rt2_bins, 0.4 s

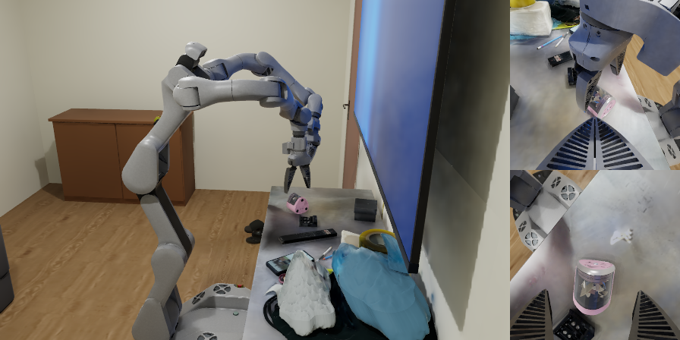R 442 74 105, 1 -9 -100, 75 66 -6, 119. L 475 188 179, -11 -66 -74, -99 17 0, 0. Base. Camera 455 -1830 887, -10 93 -34, 99 11 0

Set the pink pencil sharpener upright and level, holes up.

0 123 133 125 110 102 111 0 128 128 128 128 128 128 254 128 128 128
